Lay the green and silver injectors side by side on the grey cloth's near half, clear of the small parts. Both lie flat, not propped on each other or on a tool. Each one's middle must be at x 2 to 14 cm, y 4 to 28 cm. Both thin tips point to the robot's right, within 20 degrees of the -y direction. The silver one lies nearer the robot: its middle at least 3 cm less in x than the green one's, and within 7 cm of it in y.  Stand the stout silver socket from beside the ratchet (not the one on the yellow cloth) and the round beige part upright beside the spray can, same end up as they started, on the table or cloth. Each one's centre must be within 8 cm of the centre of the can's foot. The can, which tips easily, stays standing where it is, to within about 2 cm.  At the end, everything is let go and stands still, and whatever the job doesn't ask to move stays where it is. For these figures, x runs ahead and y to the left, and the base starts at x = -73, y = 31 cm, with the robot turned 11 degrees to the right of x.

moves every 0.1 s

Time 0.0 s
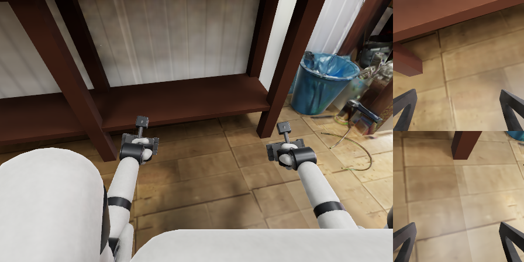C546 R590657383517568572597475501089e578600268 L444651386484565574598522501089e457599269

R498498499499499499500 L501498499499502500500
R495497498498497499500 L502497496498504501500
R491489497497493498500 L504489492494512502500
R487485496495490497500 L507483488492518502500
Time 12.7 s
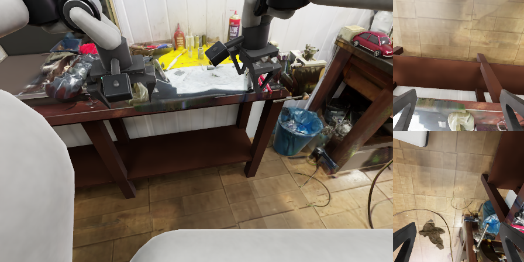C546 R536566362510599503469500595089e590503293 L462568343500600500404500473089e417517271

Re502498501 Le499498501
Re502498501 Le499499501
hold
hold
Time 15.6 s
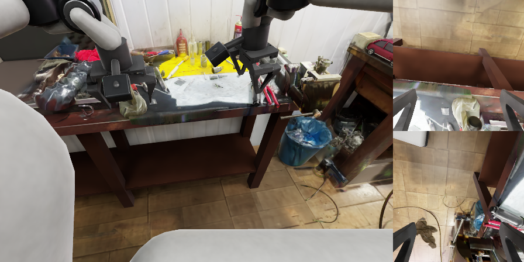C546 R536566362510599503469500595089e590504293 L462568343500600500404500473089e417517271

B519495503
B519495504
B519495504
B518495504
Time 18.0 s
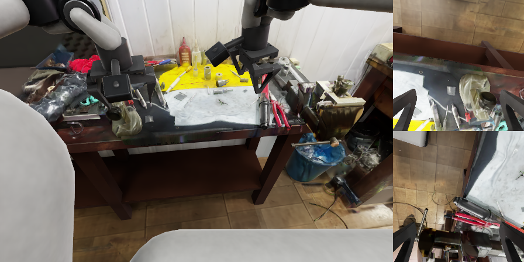C546 R536566362510599503469500595089e590504293 L462568343500600500404500473089e417517271

B519495504
B518495504
B519495504
B518495504
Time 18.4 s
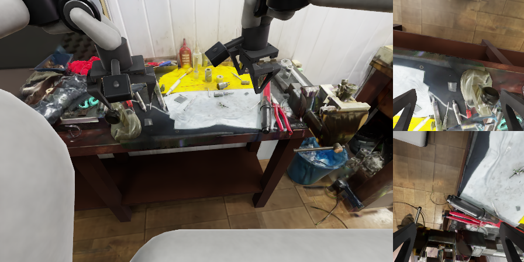C546 R536566362510599503469500595089e590504293 L462568343500600500404500473089e417517271

B518495503
B518495503
B519495503
B519495504
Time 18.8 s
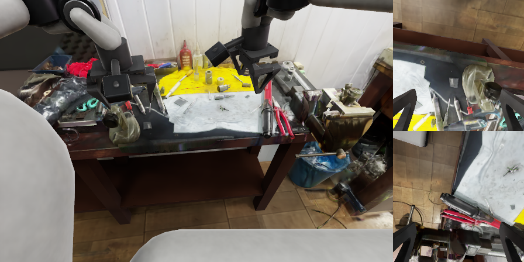C546 R536566362510599503469500595089e590504293 L462568343500600500404500473089e417517271

B519495504
B518495504
B518495503
B518495503
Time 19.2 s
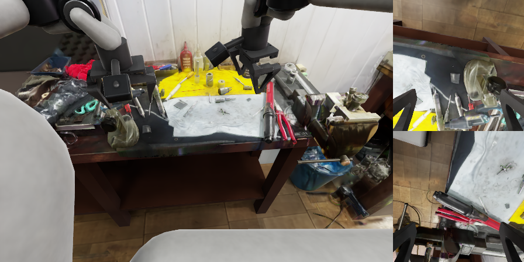C546 R536566362510599503469500595089e590504293 L462568343500600500404500473089e417517271

B518495503
B519495504
B519495504
B519495504
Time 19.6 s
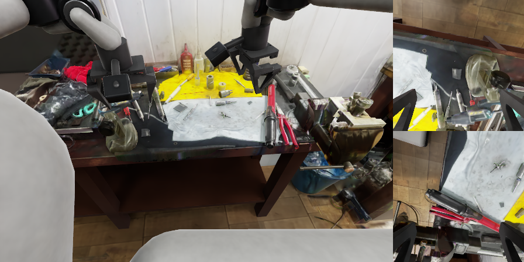C546 R536566362510599503469500595089e590504293 L462568343500600500404500473089e417517271

B518495504
B518494503
B518494503
B518495504
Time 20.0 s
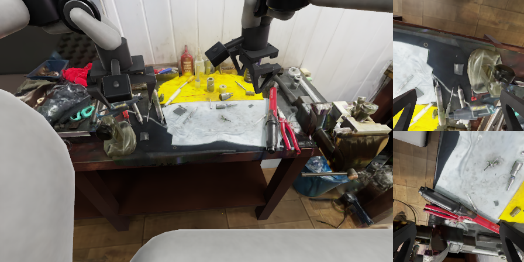C546 R536566362510599503469500595089e590504293 L462568343500600500404500473089e417517271

B518495504
B518495504
B518495503
B519495503
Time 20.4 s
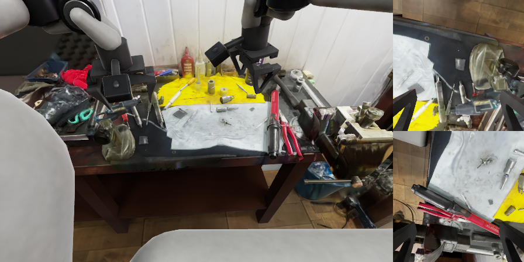C546 R536566362510599503469500595089e590504293 L462568343500600500404500473089e417517271

B519495503
B519495504
B519495504
B518495504
